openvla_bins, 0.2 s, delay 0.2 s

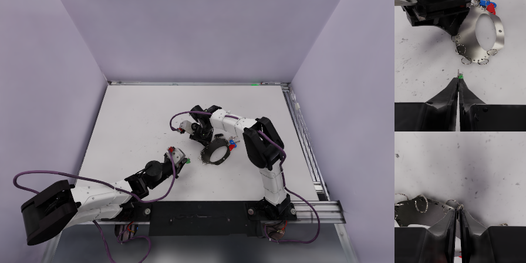R 37 60 927, -23 48 85, 22 -83 52, 3. L -53 124 802, 69 -45 56, 70 62 -36, 4. Camera 854, 0 -52 -86

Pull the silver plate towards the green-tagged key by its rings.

126 127 128 126 136 133 0 128 128 128 128 128 128 0
